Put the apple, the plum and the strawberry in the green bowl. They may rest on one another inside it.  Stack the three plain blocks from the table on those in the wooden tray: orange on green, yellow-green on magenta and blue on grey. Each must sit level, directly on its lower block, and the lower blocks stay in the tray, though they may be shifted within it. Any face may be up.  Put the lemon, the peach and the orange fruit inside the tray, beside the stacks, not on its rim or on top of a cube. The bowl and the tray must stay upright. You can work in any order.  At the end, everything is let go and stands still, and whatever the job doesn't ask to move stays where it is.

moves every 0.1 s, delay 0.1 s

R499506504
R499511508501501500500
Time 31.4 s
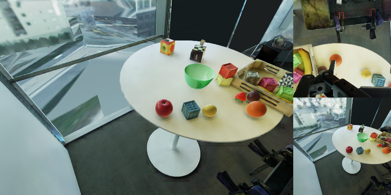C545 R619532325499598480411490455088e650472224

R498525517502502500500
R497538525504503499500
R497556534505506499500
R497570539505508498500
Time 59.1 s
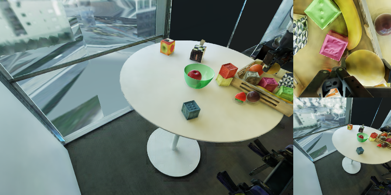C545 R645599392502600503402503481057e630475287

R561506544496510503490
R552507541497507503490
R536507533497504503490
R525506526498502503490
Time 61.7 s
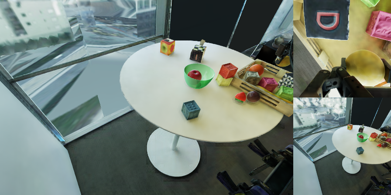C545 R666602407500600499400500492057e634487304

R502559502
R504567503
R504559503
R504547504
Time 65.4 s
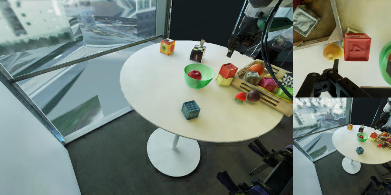C545 R602591406498600501408499462078e619481295

hold
hold
R502501501
R503501502
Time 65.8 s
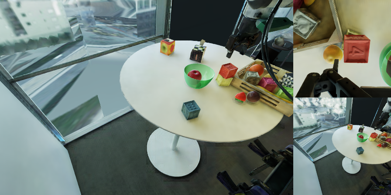C545 R602591406500600500407500463078e619481295

R502501501
hold
hold
hold
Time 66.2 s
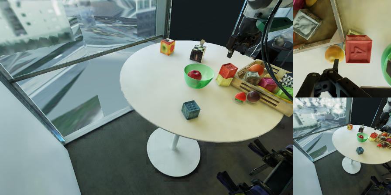C545 R602592406500600500407500463078e618482295

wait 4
R500507502
R500515503
R500533504
R499548505
R498554507
R497555506
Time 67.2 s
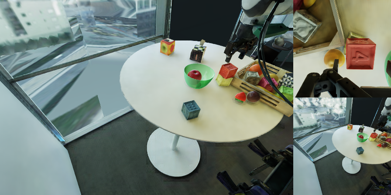C545 R603601406502600498407501463078e617485299

R496543504502500503500
R495530503502499503500
R494515502502499503500
R494505502503499504500
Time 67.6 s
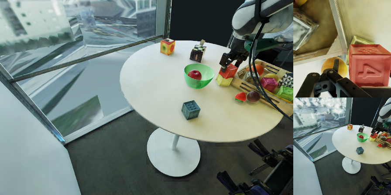C545 R604613406504600497407502464078e615489303

R494500502503499504460
R494499501503499504460
R495499500502499504460
R495499499502499504460
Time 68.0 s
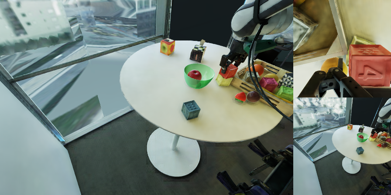C545 R603613407503600498407502464056e615490304

R497499497502499503460
R498500495501499503460
R496492491501499502460
R494484488501499502460
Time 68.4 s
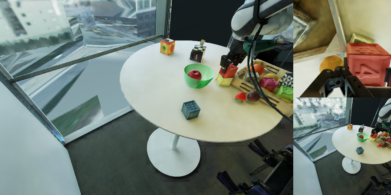C545 R603613407502600499407501464050e615489303

R499469487501500502490
R505456486501502502490
R531452477500511501490
R555454467499520501490
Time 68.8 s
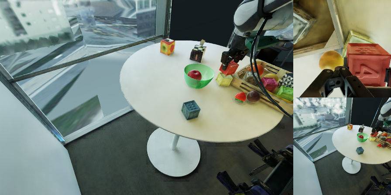C545 R602605407500600501406501465050e617485299

R576466455498531500490
R586477445498538500490
R587487438498542500490
R584492436498545500490
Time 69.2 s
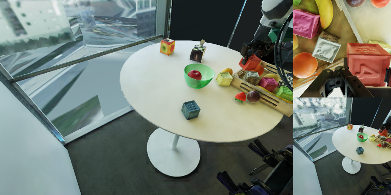C545 R627597398500600500400500497050e624478290

R579495439500543500490
R576496443501542500490
R565496450501534500490
R556496457501528500490
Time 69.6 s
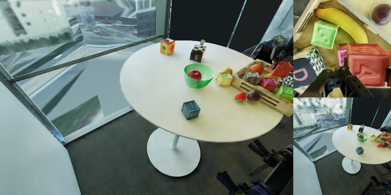C545 R651596383500600499407500538050e631473282

R539496467501520499490
R527497475501514499490
R514498484501508499490
R506498490501505499490
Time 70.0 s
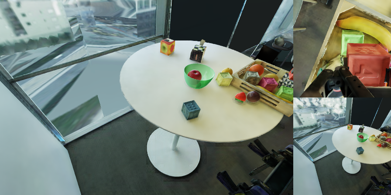C545 R662596376499600499414500552050e635471277

R502498493501503499490
R502498494501503499490
R502498494
R502498494
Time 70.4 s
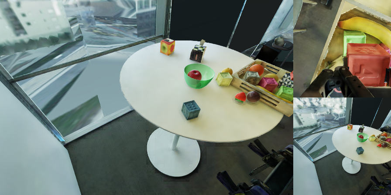C545 R662596376499600499415500553050e635470276

R501498494
R501498495
R501498497
hold
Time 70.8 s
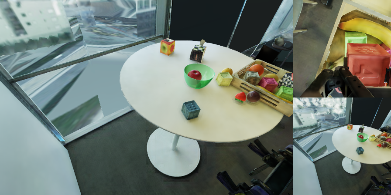C545 R662595374500600500416500554050e636470274

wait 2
R501502501
R501502501
R501502501
R501502502
R501502502
R501502502
R501502502
R501508504
R502514506
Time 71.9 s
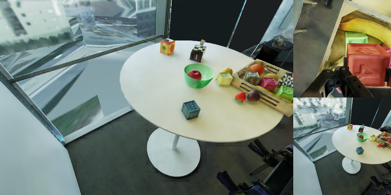C545 R663596374500600500416500555050e636470275

R502527506
R501538507
R500539505
R498536504
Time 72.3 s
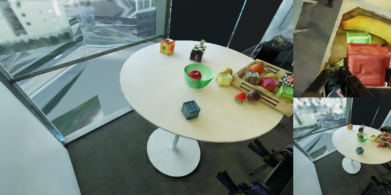C545 R664603375501600500417501556050e634472280

R497528503
R496521503501497502490
R495512503501497502490
R495505503501498502490
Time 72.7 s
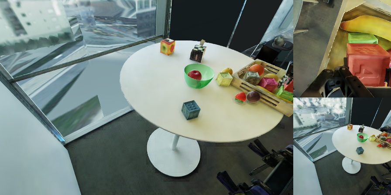C545 R665611375502600499417502555050e633474285

R495501501501498502526
R494499501501498503526
R494499499501498503526
R494498498501498503519
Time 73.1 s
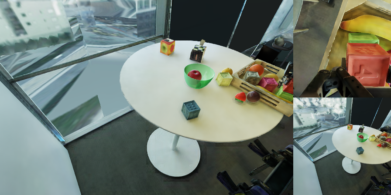C545 R665612375502600499417503555066e633475286

R493492497501498503510
R493485496501498503500
R493469496501498503500
R493454495501498503500
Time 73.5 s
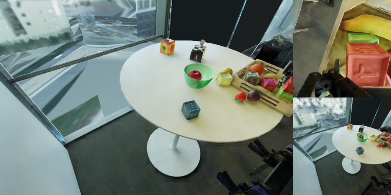C545 R665610376502600500416502555076e633474284

R477441493500503503500
R460434492499508503500
R434446491499515503500
R414462491499520502500
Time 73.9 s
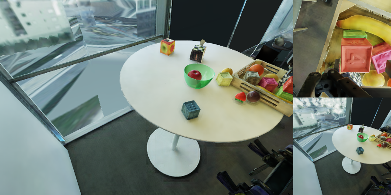C545 R658595376501600502420500559076e634470275

R408493488498522502500
R412519485497523501500
R434538485497520501500
R454547489498517500500
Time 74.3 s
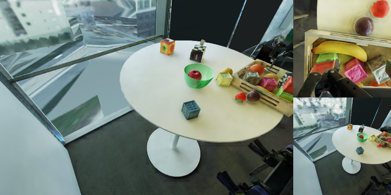C545 R632595374500600501434500575076e632469271

R474542494499513500500
R484535497499510501500
R490521500499506502500
R491510500500504502500
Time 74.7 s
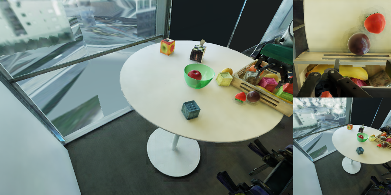C545 R627606373502600500442501581076e628471276

R492503500500502502500
R491499500
R491499500
R491499500
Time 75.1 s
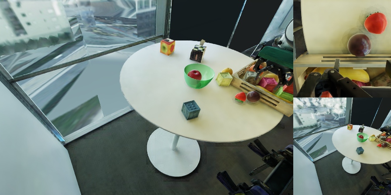C545 R627607373502600500443501582076e628471277

R492499500
R494499500
R497499500
hold
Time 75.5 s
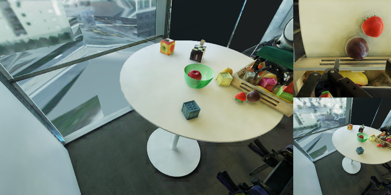C545 R625607373500600500443500582076e627471277

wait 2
R501504501
R501510503
R501522503
R501535504
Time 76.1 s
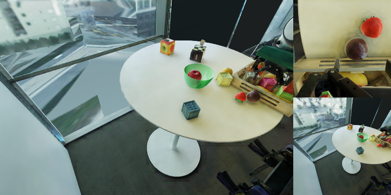C545 R624608373499600500444499583076e626472279

R502547504
R503555503
R504551502
R505543502
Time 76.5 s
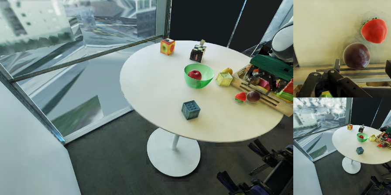C545 R623620373500600500445500584076e623475286

R506532503
R506522505
R505513505
R505508505
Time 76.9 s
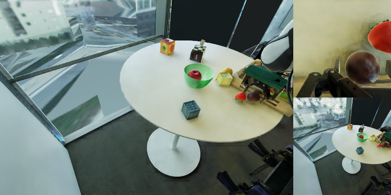C545 R624628373500600500445500584076e620479291

R505505504500497500460
R504504502500497500460
R505503501500497500460
R505503500500497500460
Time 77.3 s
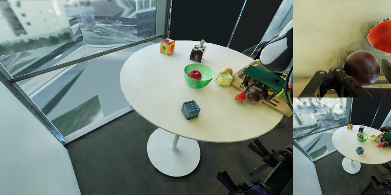C545 R624628373500600500445500584054e620479292

R505504499500497500460
R505504498500497500460
R505497493500497500460
R506489489500497500460
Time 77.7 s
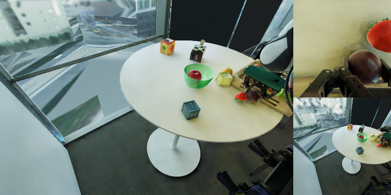C545 R624628373500600500445500584051e621479291

R506473489
R506457489
R497439495499490500490
R486427500499484500490
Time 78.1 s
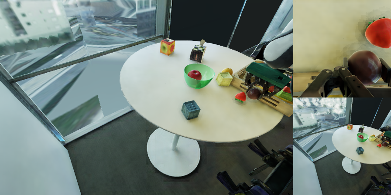C545 R624621374500600501443499582051e622476287

R470433507498472500490
R460445514498462499490
R455464517498454499490
R454481519498451498490
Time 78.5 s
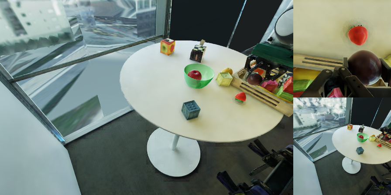C545 R612602378498600502421497562051e625472278

R456493519498450497490
R457500520498450496490
R456504523498450496490
R455506525498449496490
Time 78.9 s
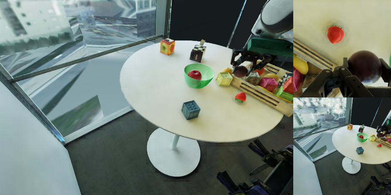C545 R596598383498600503402497518051e621473280

R454506526497449497490
R454506527497449497490
R455506528498454497490
R456506528498459497490
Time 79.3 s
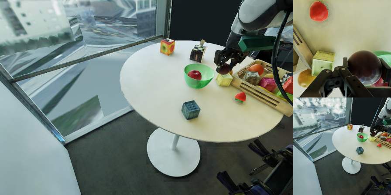C545 R580598389498600502404499471051e616477287

R466506524498468497490
R476506521498476497490
R490505515498485497490
R500504511498490497490
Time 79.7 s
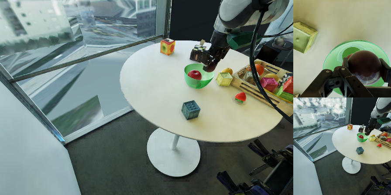C545 R569599394497600501414498448051e612481292

R505503507498493497490
R507503504498495497490
R508502503499496497490
R508503503499496497490
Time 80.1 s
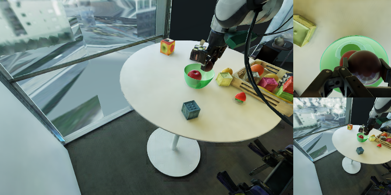C545 R568599395498600501416499446051e611483294

R507503503499497498490
R505502503
R503501502
hold
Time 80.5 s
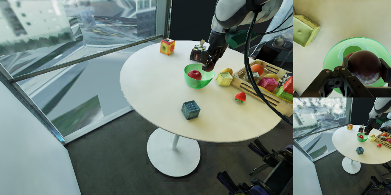C545 R570600396500600500417500444051e611483294

hold
R498499499
hold
hold
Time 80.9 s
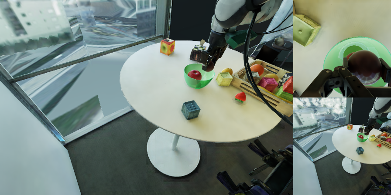C545 R570600396500600500418500443051e611484295

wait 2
R500506500
R500513501
R499526502
R498537503
R498538504
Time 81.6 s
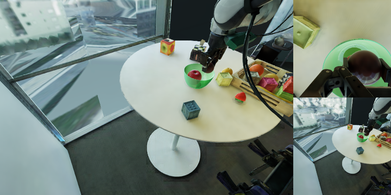C545 R570604395501600498418500443051e610485296

R497536505
R497528505
R497521505
R497512505503500501490
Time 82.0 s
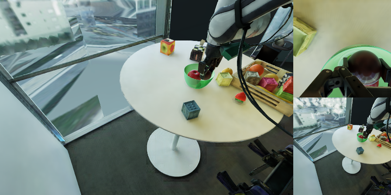C545 R570614395501600498418500443051e608488300

R497506505503500502490
R497502504503500502514
R498500503503500502512
R498500502502500502512
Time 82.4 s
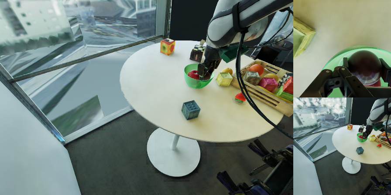C545 R570615395501600498418500443057e608489300

R499500500502500501506
R499494499
R500488497
R500473497
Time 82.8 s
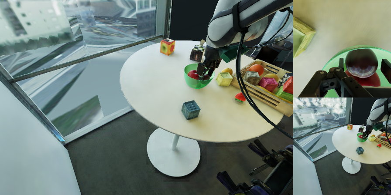C545 R570615395501600498418500443063e608489300

R500460497
R507445498501496501500
R514436500501492501500
R530448506501480501515
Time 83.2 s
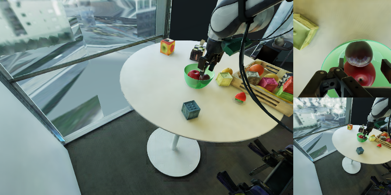C545 R570603397500600499419500441063e611485297

R543464511500469500515
R550483513500461500513
R549496514500457500500
R545507513500456500500
